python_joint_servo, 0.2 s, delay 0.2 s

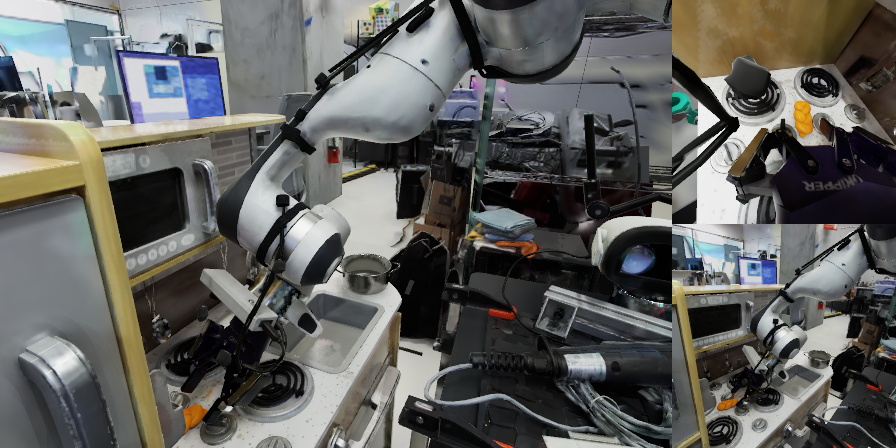R joints -22 70 30 -93 64 162 28, 666 145 41, 32 67 -67, 94 -29 16, 60. Camera 290 438 476, 42 -84 -34, -89 -45 0
arm.servo_j([-0.389, 1.218, 0.530, -1.629, 1.110, 2.821, 0.494])
arm.gripper.move(0.060)

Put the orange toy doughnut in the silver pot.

arm.servo_j([-0.382, 1.234, 0.525, -1.593, 1.070, 2.787, 0.550])
arm.gripper.move(0.059)
